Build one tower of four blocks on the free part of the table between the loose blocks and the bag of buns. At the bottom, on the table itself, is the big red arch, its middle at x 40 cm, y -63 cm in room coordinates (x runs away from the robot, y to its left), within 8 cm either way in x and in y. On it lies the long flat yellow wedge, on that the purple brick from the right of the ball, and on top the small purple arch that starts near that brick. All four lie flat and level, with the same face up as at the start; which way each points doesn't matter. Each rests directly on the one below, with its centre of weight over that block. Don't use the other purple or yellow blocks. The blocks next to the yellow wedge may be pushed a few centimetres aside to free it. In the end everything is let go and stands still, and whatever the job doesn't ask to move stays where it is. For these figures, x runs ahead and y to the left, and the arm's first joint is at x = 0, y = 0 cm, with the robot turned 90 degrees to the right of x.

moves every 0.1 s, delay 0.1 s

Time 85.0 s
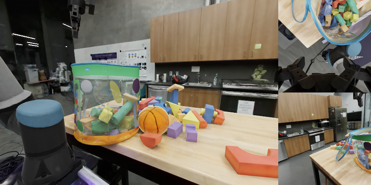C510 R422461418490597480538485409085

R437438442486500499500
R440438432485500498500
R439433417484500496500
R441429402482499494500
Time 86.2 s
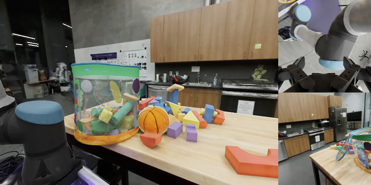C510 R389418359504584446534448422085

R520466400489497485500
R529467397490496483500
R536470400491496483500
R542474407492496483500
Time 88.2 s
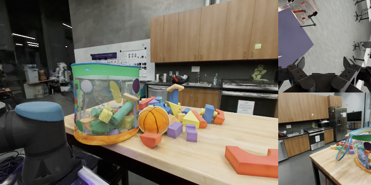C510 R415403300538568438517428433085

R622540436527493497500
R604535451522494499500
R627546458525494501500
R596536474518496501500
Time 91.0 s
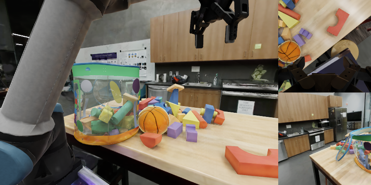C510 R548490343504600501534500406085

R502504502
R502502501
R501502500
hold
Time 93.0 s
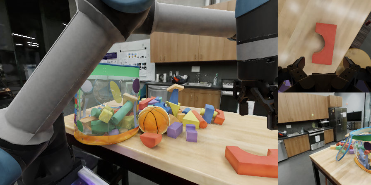C510 R577541333515599499494499400085

R512540487500509498500
R506521493500505499500
R502511496
R501505498
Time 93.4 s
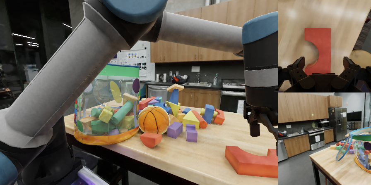C510 R581553329517598498485500401085

R500503499
hold
hold
hold
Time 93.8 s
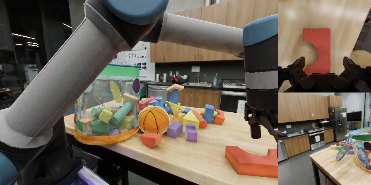C510 R581554329517598497484500401085

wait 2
R500514500
R501541499
R501555498
R501549498
R500535498
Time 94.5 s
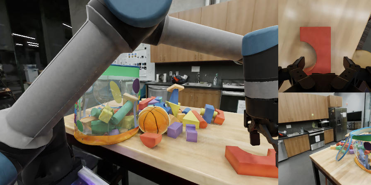C510 R581561328517599497484500401085

R500520499
R500510499
R500505500
R500502500
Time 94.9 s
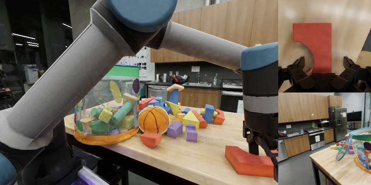C510 R581567328517599497484500401085

hold
hold
hold
hold
R500499500500500500460
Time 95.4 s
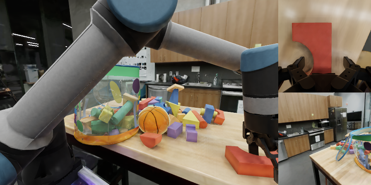C510 R581568328517599497484500401085

R500499500500500500460
R500499500500500500460
R500498500
R500498500500500500460
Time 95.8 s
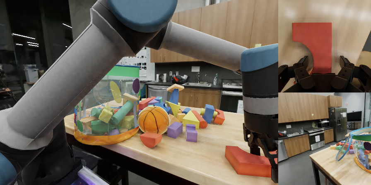C510 R581568328517599497484500401061

R500498500500500500460
R501498500500500500460
R501498500500500500460
R501497500500500500466
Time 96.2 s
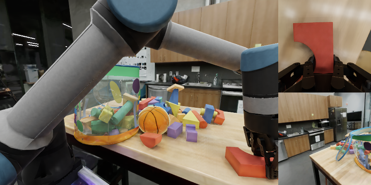C510 R581568328516599497484500401034

R501497500500500499467
R502497500500500499467
R502496500
R503486504
R504475508
R506469513
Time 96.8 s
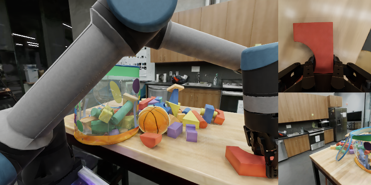C510 R581567328516599497484500401033

R507467517
R506474515
R505481511
R503488507
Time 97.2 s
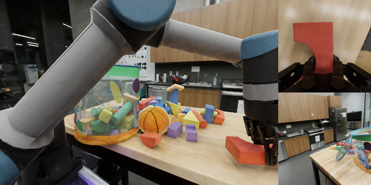C510 R582560331516599497485500401033

R502493504
R502495502
R502496502
R502497501
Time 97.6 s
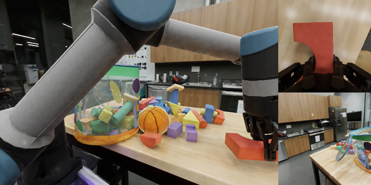C510 R582559332517599497485500401033

R501498501
hold
hold
hold
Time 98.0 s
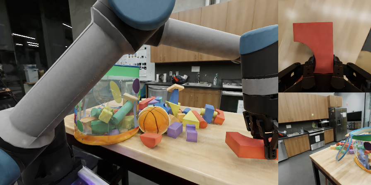C510 R583558333517598497484500401033

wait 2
R501502503500497501490
R506504513500490501490
R512506528500480501490
R519510545500468501490
R523513561500458501490
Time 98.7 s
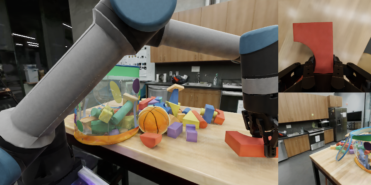C510 R584558335517598498492500400033

R525516572500450501490
R524518578500447501490
R522518577500448500490
R517517569500454500490
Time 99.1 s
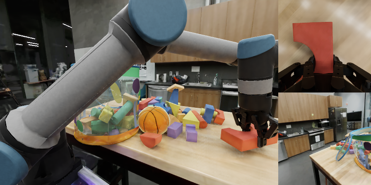C510 R590561351517599505529500404033

R512514554500464500490
R507510536500476500490
R504507522500486500490
R502506511500492501490
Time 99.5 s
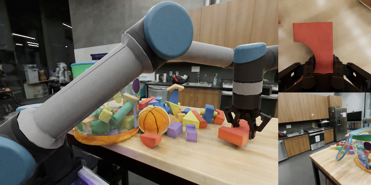C510 R594563365515598510558499418033

R500505506500496501490
R500504503
R499504501
R500503501
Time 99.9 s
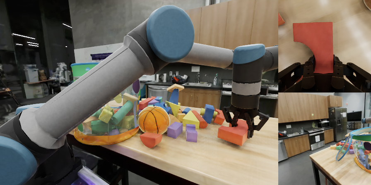C510 R594564367514598511562500421033

R500503500
hold
hold
hold
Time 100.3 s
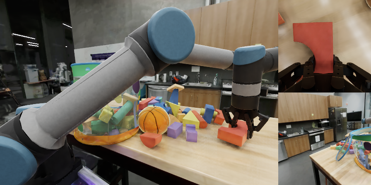C510 R594565367513599511562500422033

hold
R500502500
R500508500
R500511500
R499511500
R499509500
R498506500
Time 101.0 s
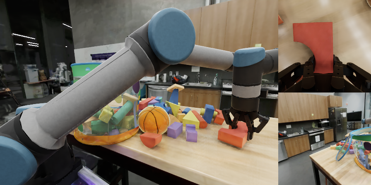C510 R595566367514598511562500422033

R498505499
R498504499
R498504499
R498503499
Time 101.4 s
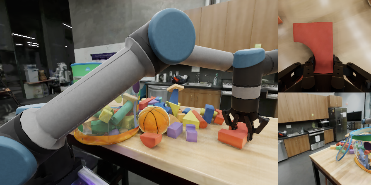C510 R595567367514598511562500422033

R498502500
hold
hold
hold
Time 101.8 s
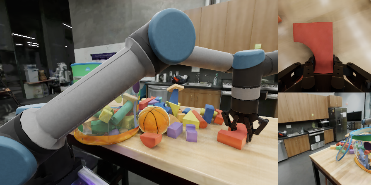C510 R594568367513599511562500422033

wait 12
R501499500
R501501500
hold
hold
hold
hold
hold
hold
hold
hold
hold
hold
hold
R499502499
R499502499
R499502499
R499502499
R499502499
R499502500
hold
hold
hold
hold
hold
hold
R499502499500500501529
R499502499500500501529
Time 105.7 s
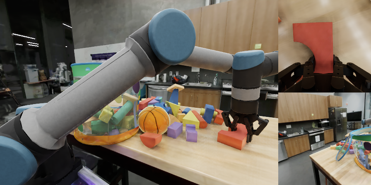C510 R594568367514598511562500422033

R499502499500500501529
R499502499500500501529
R499490500500500500521
R499478500500500500506
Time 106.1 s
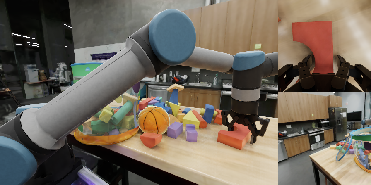C510 R594569367513599511562500422059

R496463503500500500523
R492449507500500500523
R489449510500500500523
R486452513500500499522
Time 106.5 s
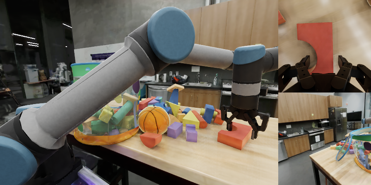C510 R593563367513599511562500422070

R488464511500500499507
R492475508
R494484505
R496490503
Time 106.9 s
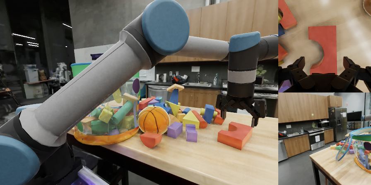C510 R591554370513599511562500422084

R497493502
R498495501
R498496501
R499498500
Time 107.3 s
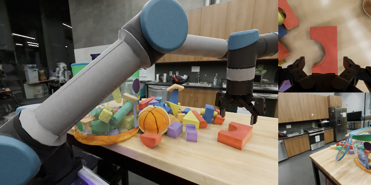C510 R590553370513599511562500422084

R499499500
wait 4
R497501505500499500500
R488500516501495499500
R473500532502490499500
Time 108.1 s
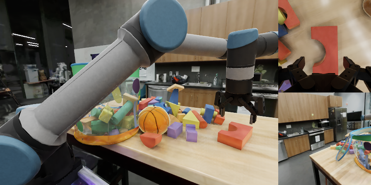C510 R589552371513599511562500422084

R455500548502485498500
R437502559503481497500
R423504562504478496500
R416506558504478496500
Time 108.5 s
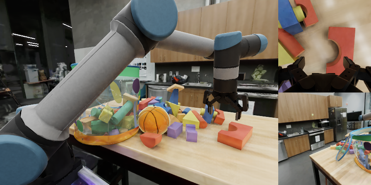C510 R580552380513598513570500429084

R419507548504479497500
R433507535503483497500
R454505522502489498500
R472503513501493499500
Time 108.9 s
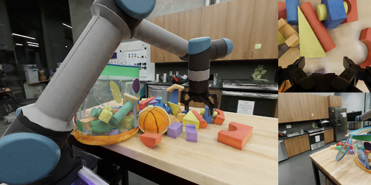C510 R562554393513597519581500442084

R485502507501496499500
R493501504
R497500502
hold
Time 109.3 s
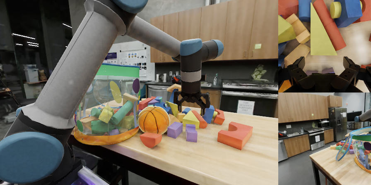C510 R557554395513597520584500445084

hold
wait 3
R501512500
R502534499
R501546498
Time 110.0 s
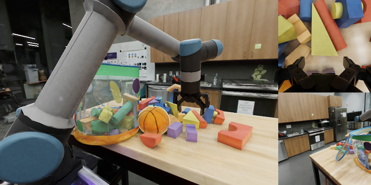C510 R556555395514597520584500446084

R501542498
R500531498
R500519498
R500511498
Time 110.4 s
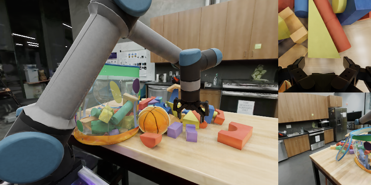C510 R557563395514597521584499446084

R500507499
R500505499
R500503499
hold
